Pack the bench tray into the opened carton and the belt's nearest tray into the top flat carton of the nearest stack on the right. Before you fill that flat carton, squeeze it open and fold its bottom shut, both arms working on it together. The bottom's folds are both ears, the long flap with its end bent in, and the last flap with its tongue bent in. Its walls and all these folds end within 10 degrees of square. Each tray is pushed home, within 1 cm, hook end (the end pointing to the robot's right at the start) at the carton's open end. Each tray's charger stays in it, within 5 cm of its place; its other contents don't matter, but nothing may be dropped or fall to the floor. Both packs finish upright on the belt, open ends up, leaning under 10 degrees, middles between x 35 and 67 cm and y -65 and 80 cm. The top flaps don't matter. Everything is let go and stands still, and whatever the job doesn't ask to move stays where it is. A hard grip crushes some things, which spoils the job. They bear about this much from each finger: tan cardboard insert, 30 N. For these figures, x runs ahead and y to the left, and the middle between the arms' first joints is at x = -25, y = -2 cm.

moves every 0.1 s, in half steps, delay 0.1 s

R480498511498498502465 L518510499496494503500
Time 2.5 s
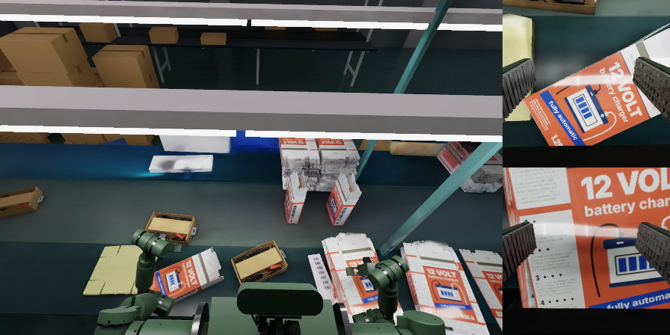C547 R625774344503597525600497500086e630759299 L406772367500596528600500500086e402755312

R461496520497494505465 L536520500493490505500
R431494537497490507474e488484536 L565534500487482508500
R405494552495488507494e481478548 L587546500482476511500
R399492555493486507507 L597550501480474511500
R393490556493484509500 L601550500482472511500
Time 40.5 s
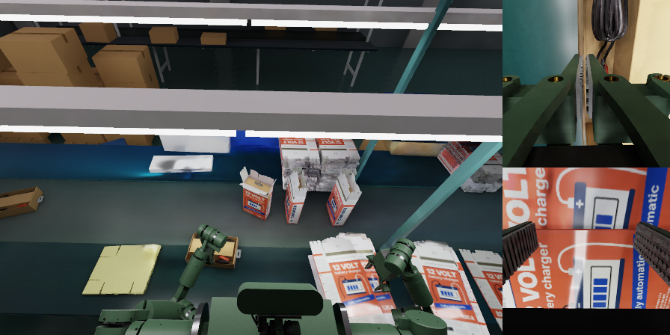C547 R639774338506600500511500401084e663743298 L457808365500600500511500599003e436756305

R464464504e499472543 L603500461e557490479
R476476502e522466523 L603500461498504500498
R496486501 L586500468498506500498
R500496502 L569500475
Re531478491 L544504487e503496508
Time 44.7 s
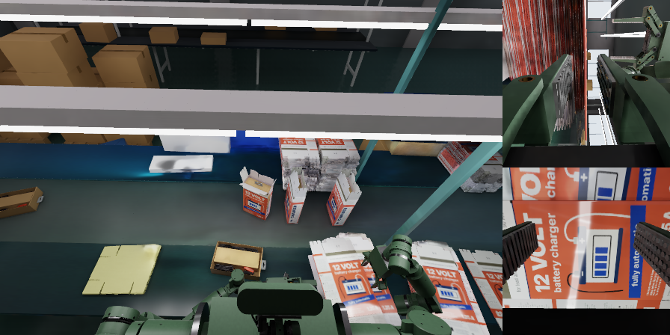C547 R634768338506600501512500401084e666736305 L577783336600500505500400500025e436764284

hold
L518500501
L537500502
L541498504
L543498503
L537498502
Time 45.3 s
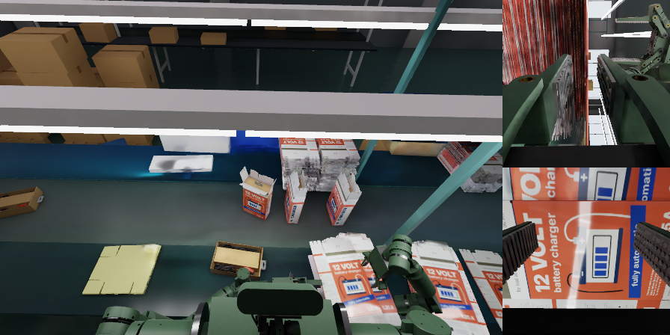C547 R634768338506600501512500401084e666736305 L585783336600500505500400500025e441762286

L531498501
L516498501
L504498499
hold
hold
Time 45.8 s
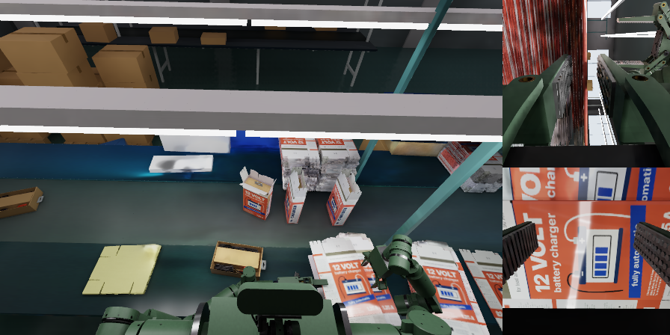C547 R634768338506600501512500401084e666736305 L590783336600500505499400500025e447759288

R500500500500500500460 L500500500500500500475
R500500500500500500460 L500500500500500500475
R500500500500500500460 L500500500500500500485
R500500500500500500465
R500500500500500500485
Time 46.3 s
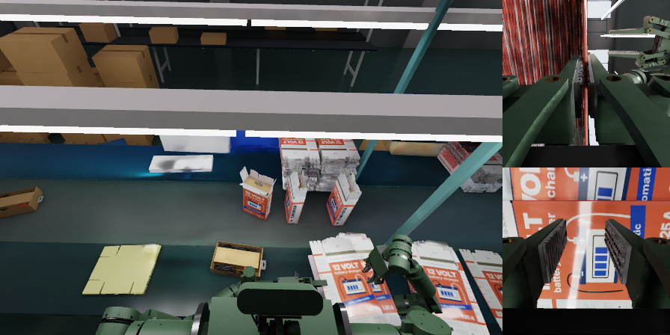C547 R634768338506600501512500401024e666736305 L590783336600499505499400500004e447759288

hold
hold
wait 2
L486484504
L475468508
L439472524502506500496
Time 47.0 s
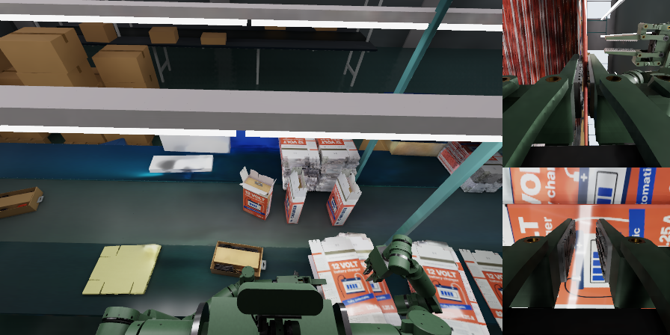C547 R634768338506600501512500401019e667735305 L587779337600499505499400500004e442760289

Re521480495 L407480541500510502496
Re525476494 L397484553500508502496
L393480554502508500496
L391482552
L390480548500504502496
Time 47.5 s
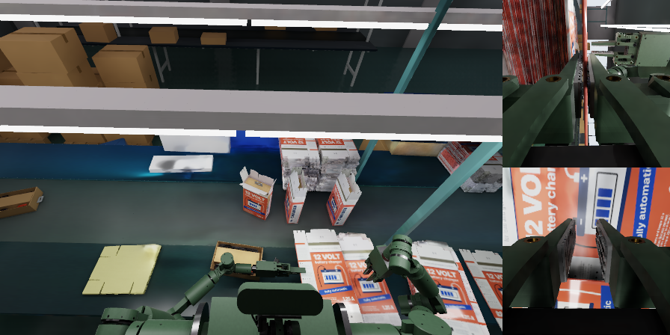C547 R634768338506600501511500401019e669734304 L562774348600500497500400500004e425763295

R483496507500510510500 L389482538500500502496
R466490516499520518500e509490503 L386482534500494502496
R443482525497532531500e501498504 L382486523499490504496
R426476534497544543500 L379488517499486506496e426510445
R417474538497546547500 L382488509499484506496e434508430
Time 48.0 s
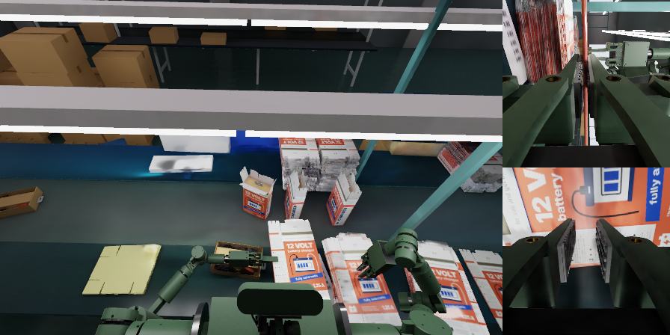C547 R621765344482598501487498401019e668735304 L527768358600503503503400501004e402764291

R415474538495548547500 L382488507499480504496
R408472535491546548500 L381490505499480504496
R403472530488544549500 L379488505499482506496
R397472525482542550500 L384488506499480506496
R392470519476540550500e444554479 L386488508499476504496e466486416
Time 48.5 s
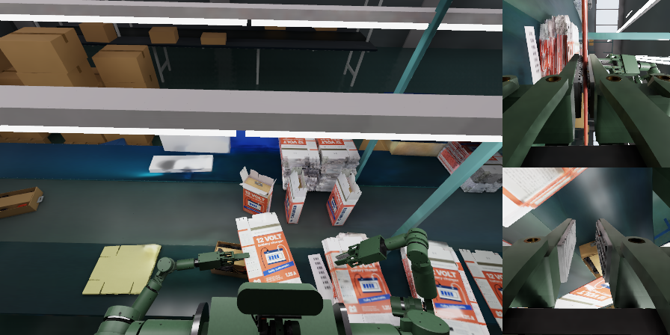C547 R598758352444582509453477415019e662743300 L497764360598507520507400502004e386763273

R387470516472536551500e431558477 L403490513498468502496e494490402
R380472511470532553500 L420492519500462502496
R382472507468528552500 L434496521500460500496
R384474506464526552500 L447496523500458498496
R386480506462526551500 L457496521500458498496
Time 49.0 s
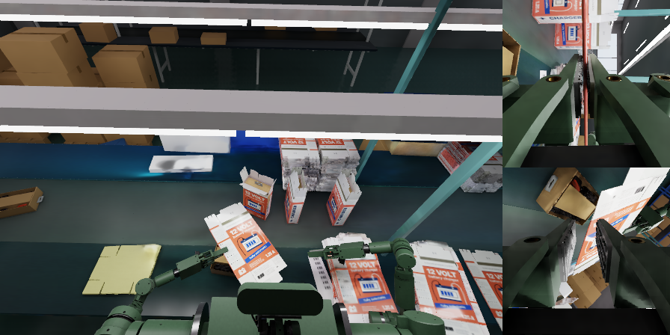C547 R562749357412544514455426450019e640759289 L472761367583508556507400504004e390759245

R389484506461524549500 L461498522500456498496
R394488507457522549500 L461498524502454498496e629486419
R400494508455520548500e385520425 L464496526502454498496e649478430
R414498508462516541500e394508434 L464496528502456498496
R428498507467514536500 L464496526501456496496
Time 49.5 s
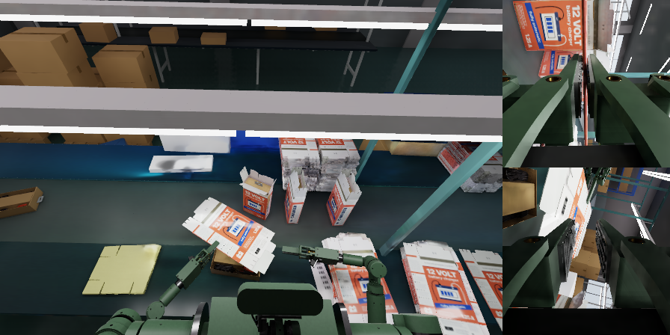C547 R537747359403512523485402488019e616767273 L462760374555506583504400505004e415755226

R452498504478510526500 L475498518500468498496
R468498501484506517500 L483500511500478498496
R484496503493504507500 L491498506500490498496
R496496501
hold
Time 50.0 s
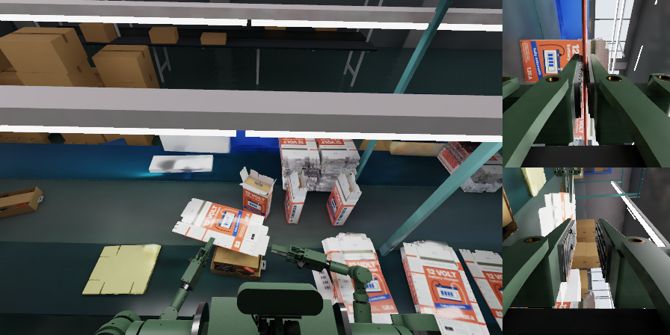C547 R527747360404500529502400505019e603766263 L457759378536505593501400505004e437748221

hold
hold
hold
hold
hold
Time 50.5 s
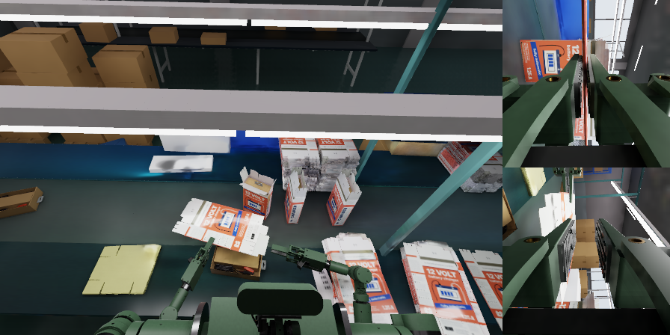C547 R527747360404500529502400505019e603766263 L457759378536505593501400505004e437748221

hold
R483508505
R465516510
R451522510
R443526511
R457532507
R474536504
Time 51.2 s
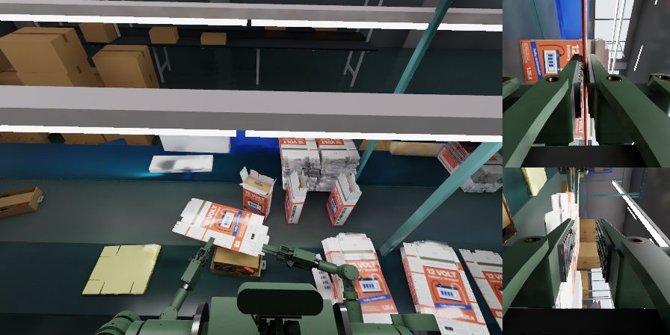C547 R516752363404500529502400505019e598765264 L457759378536505593501400505004e437748221

R482534503
R484532503
R480516503
R477502506
R473500508
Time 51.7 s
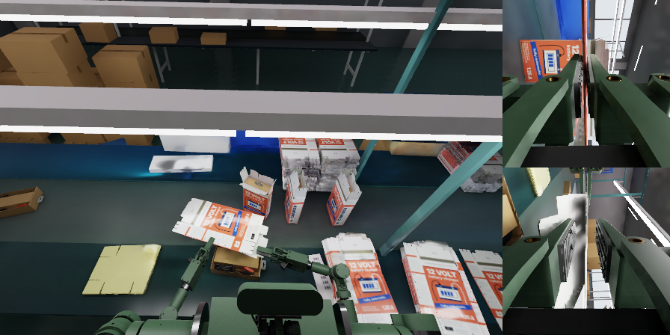C547 R510759364404500529502400505019e595764265 L457759378536505593501400505004e437748221

R471500509
R467498509
R465498510
R469498509
R471498507
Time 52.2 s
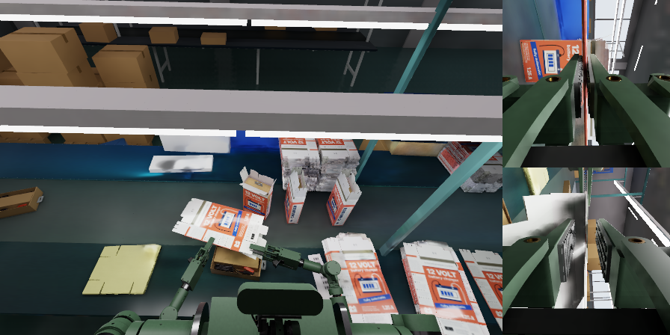C547 R501759367404500529502400505019e591763267 L457759378536505593501400505004e437748221

R484500503
hold
hold
hold
R500500502500500500481
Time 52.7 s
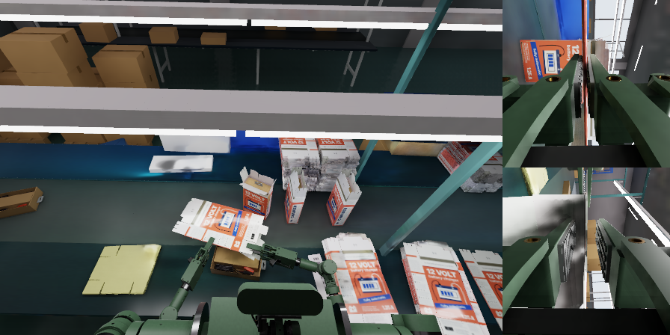C547 R499759368404500529502400505019e590763268 L457759378536505593501400505004e437748221

R500500500500500500481
R500500500500500500490
hold
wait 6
L504492512500498500540
L508486525500496500540
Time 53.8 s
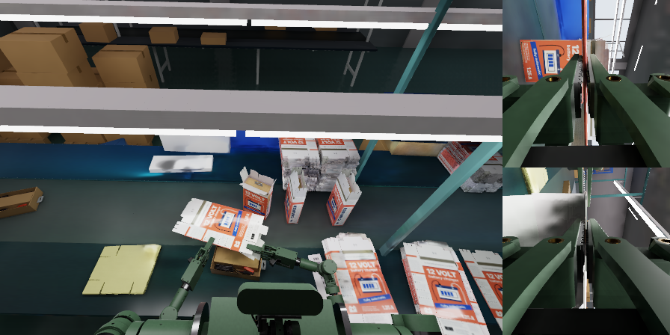C547 R499759368404500529502400505002e590763268 L458759379535506593502400505011e439748223

L507480531502494500540
L507478531500494500540e534502525
Re517506503 L509478531500494500534e528504526
Re519506503 L511478531502496500523
L507482529500496500509
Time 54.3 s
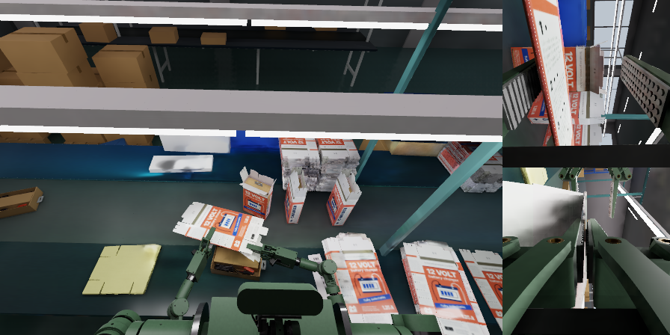C547 R499759368404500529502400505002e591763268 L460753387530505595502400505076e449748229

L504482526
L502490514e499506508
L501496504e483508497
R500496498512500496499
R500492498523500492499
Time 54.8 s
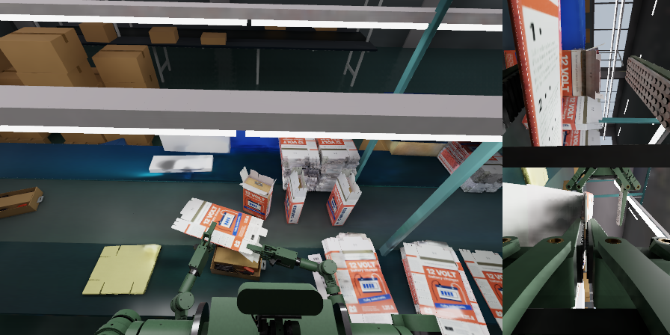C547 R499759368404500529501400501002e592764268 L461751390529505596502400505076e453748233

R500488498541500487499
R499486496554500483499 Le468514491
R499486494556500483499 Le462518490
R497484492558500483499
R496484490560500482499
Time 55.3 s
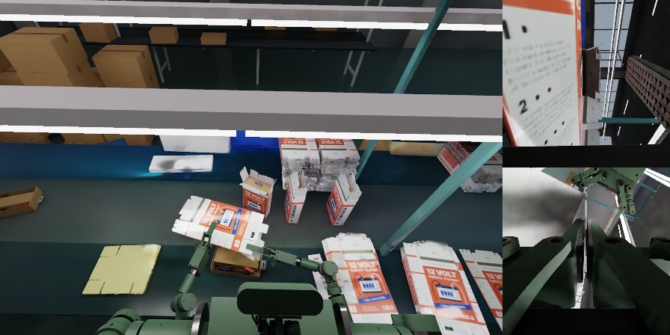C547 R499755367404500529488410459002e595764268 L461751390529505595501400505076e449750232

R498486488560500482499
R496490488558500483499 Le468514493
R496490486558500483499 Le467514493
R495492485558500483499
R495494483558500483499
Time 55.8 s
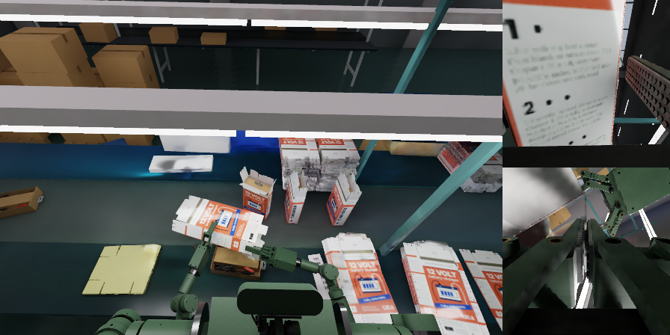C547 R498752363404499529474457414002e598765266 L461751390529505595502400505077e446751232

R495496485550500484499e500500490
R496498486544500485499e496498490
R496498490531500491499 Le477510496
R499500492517498495499 Le475510496
R499500496510498496499
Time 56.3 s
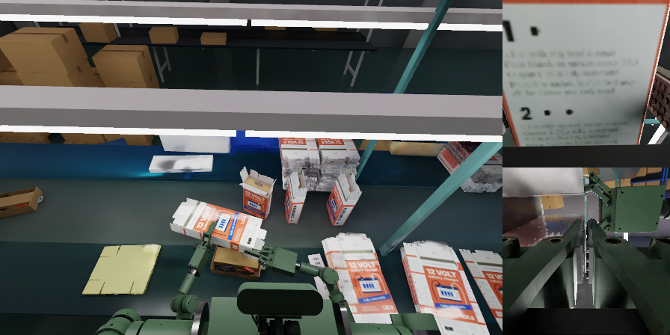C547 R497751360404500528472494404002e599765264 L461751390529505595502400505077e444752232

hold
hold
hold
hold
hold
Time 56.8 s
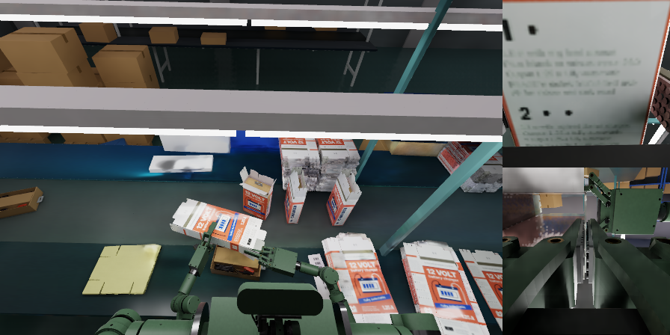C547 R497751360404500528472495404002e600765264 L461751390529505595502400505077e443753232

hold
hold
hold
L500504500500498500480
L500508500500498500480
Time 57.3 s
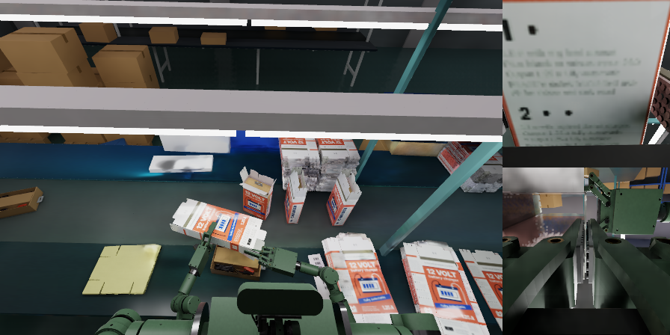C547 R497751360404500528472495404002e600765264 L461751390529505596502400505072e443753232

L500506498500500500485
L500502500500500500489
L500502500500500500489
L500500500500500500489
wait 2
R497484505495500485540 L498508500495500485490
R493466509491500469540 L494516501491498469490
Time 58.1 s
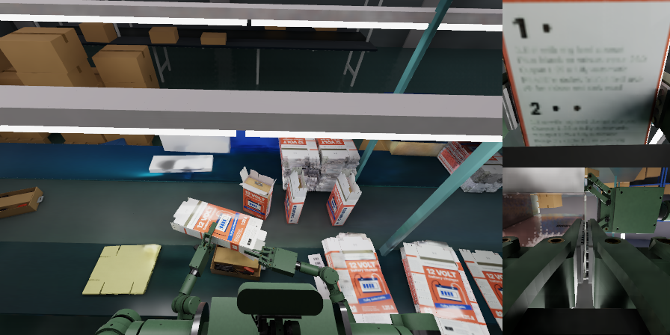C547 R497750360404506528472494404008e599765268 L460753390529505596496400507069e442753231

R496462525493502469540 L494516501491498469490
R498468539495502470540 L496518501491498471490
R507482545498502486530 L498514500495500485490
R516496550502504498519 L502508500e482506499
R511512555502504500507 L502504500
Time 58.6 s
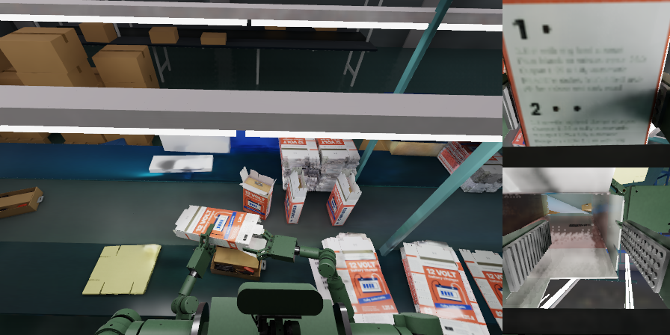C547 R497744368408526529469495405067e596763283 L459757391529505596477403512068e441753231

R502514561 L502506500
R488516551 L502506500
R476516538e477488524 L502506500
R474514524e476490512 L502506500
R474510516 L502504500
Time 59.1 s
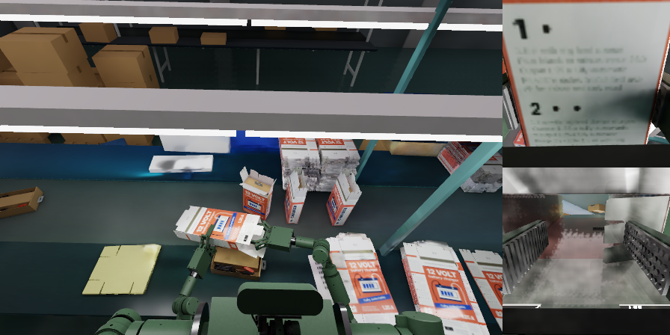C547 R494749382408525530468495405069e596761291 L460758390529505596477403512068e439754231

R511504504 L502504500
R545494493 L502506500
R577486490 L502506500
R599482488 L500506500
R584490521 L500506500
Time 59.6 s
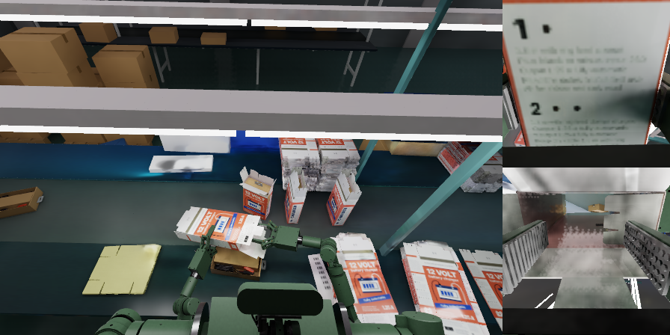C547 R508747380408525530468495405069e600761293 L460760390529505596477403512068e438754231

R565498554 L502504500
R522504559
R482510553e479482536 Le490504500
R458510519e465492508 Le490504500
R443510487
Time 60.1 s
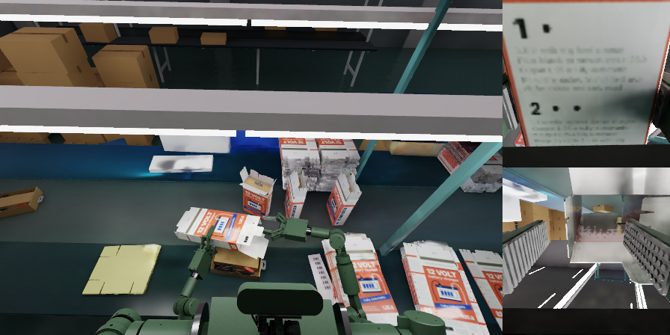C547 R512748392408526530468496405069e603759299 L461760390529505596477403512068e436755231

R447508460
R457504444
R453508459
R448510480
R456510493
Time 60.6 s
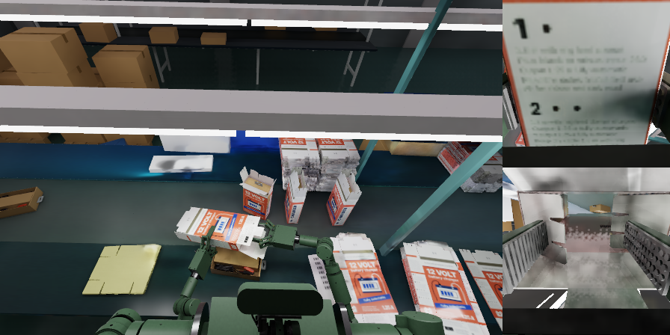C547 R499750383408525530468496405069e596761291 L461760390529505596477403512069e436755231

R466510501
R503498495
R538488486
R571484476494504501500
R594480469486504504500
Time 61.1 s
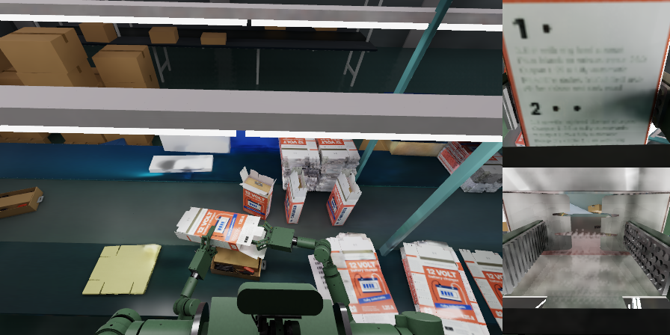C547 R502749379408526530467493406069e595761288 L461760390529505596477403512069e436755231

R587492474458512515500
R576504480433522523500
R562516480421524525500
R554522481415524528500e468498475
R537534488416524530500e459496474
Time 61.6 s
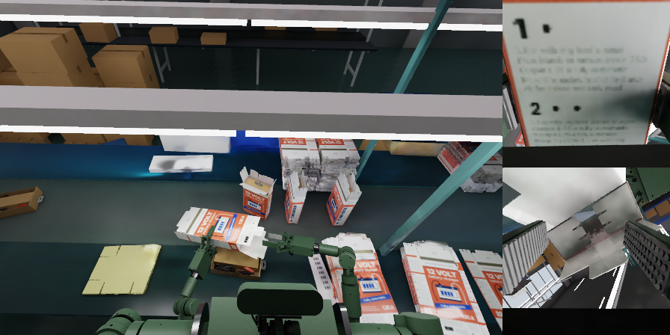C547 R521750373408526530460439431069e597763281 L461760390529505596477403512069e436755231

R521546493416524530500
R513548494423522526500
R510544496431520523500
R490536502450514516500
R471530509465510512500 Le490504500
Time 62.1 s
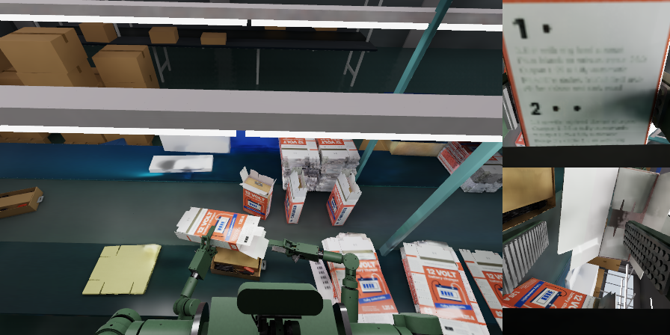C547 R525762371408526530473404500069e589762276 L461760390529505596477403512069e436755231

R452522514483506507500e495498497 Le490504500
R438516518e502500502
R449516510
R465508510
R483504507
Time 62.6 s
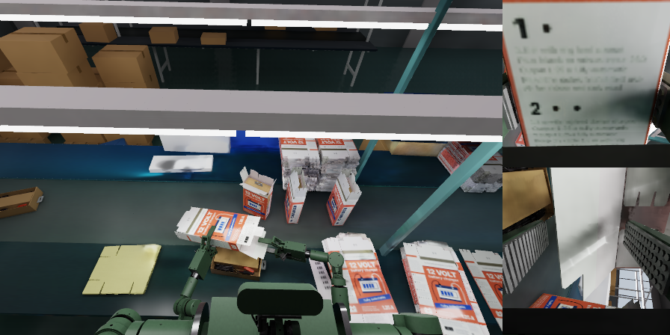C547 R512767375408525531477403512069e586761275 L461760390529505596477403512069e435755231

R496500501e511504504
Re513504504
hold
hold
hold
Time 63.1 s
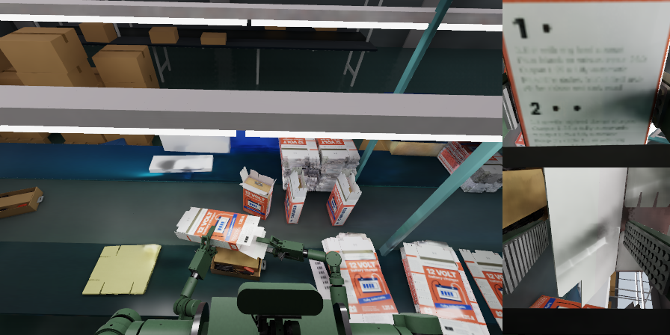C547 R511767376408525531477403512069e586761276 L461760390529505596477403512069e435755231

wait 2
R500500500500498500460
R500500500500498500460
R500500502500500500460
R500502500500500500468
R500502500500500500487
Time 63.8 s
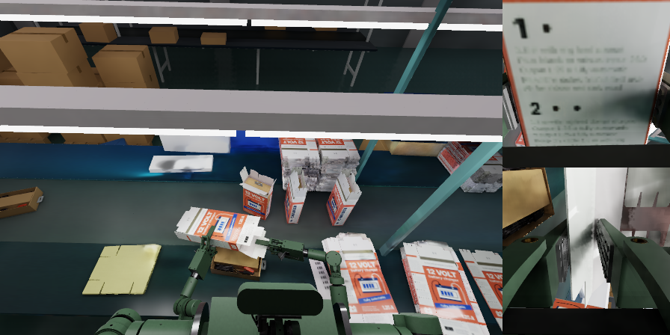C547 R511767376408525531477403512015e587761276 L460760390529505596477403512069e435755231

R500500500
hold
hold
hold
R490510504
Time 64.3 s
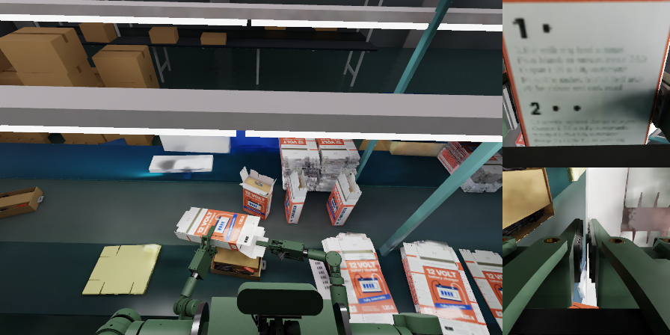C547 R511768376408525531477403512005e587761276 L461760390529505596477403512069e435755231

R483518505
R479520505
R475520506e515504506
R471518507e517504507
R471518509
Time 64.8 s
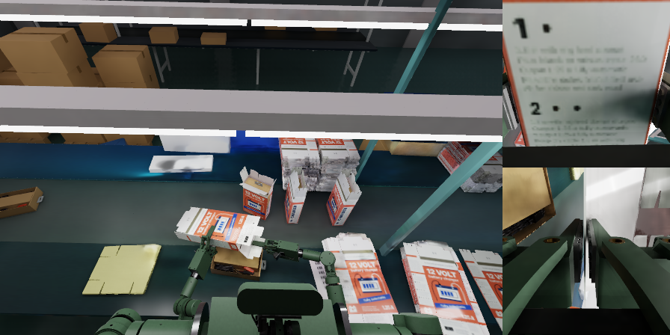C547 R506772378408525531477403512005e587762277 L460760390529505596477403512069e435755231

R473510508
R477506506
R486502504e509502507
Re513504504
hold
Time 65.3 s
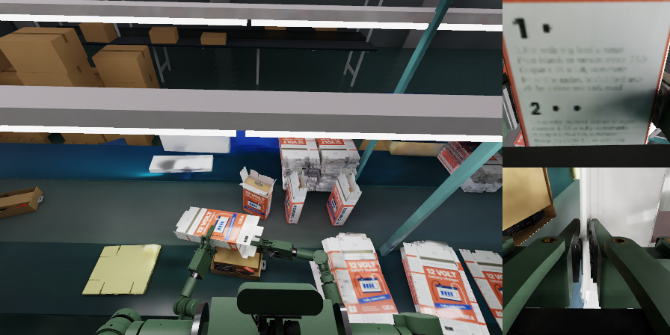C547 R501775379408525531477403512006e588761278 L460760390528505596477403512069e435755231

hold
hold
R502500498500500500513
R504498497500500500513
R523492492500500500510
R542490485e531512491
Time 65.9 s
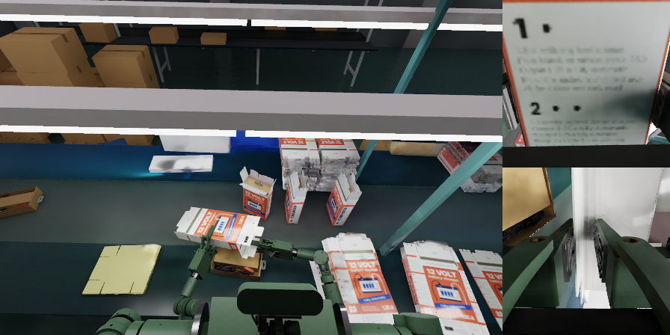C547 R503773378408525530477403512017e590762277 L461760390529505596477403512069e435755231

R568484479e542514483
R587480472
R575494476500500502500 L500502500497500494490
R560510480501500506500 L500506500496498488490
R516508497506502513500 L500510500495498479490
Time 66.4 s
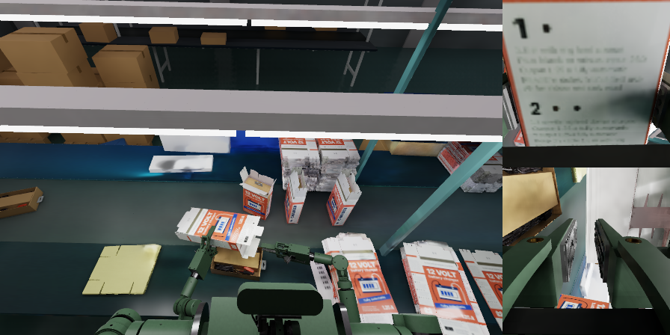C547 R521771372407523530479403511017e597765274 L461761390529505596473405513069e435755231

R474502514509502521500 L500514500491498469490
R442498519509500529500 L500514500490498465490
R426498528511500533500 L500514500488498465490
R427494526508500523500 L500512500489498467490
R435488525504500514500 L498512500491498467490
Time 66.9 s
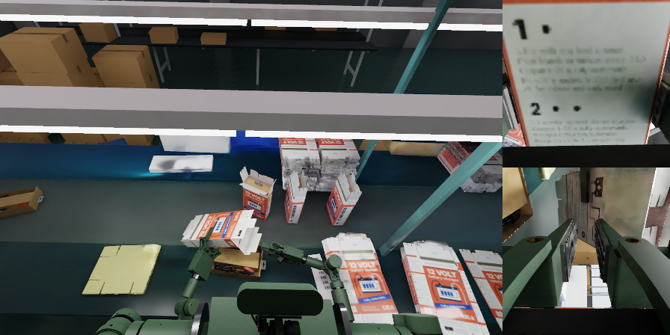C547 R507771378405498532503400502017e593764275 L461765390528505596444420521068e435755231

R448474518503498508500 L498508500495500481490
R459464513
R494456503
R525446492
R525444492
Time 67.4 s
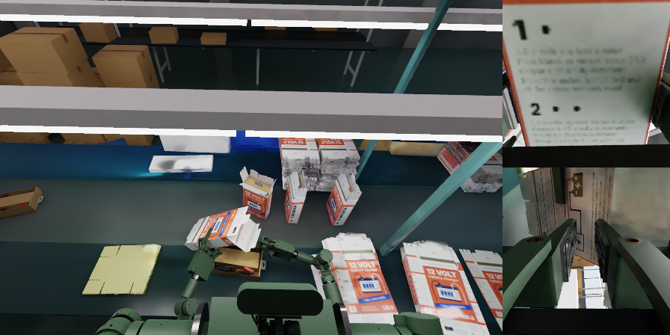C547 R501760380405494531507400500017e589762279 L461765390529505596437426523068e434755231

R519442495
R510440498e512504500
R500438502e511502506
R485444505
R471448511
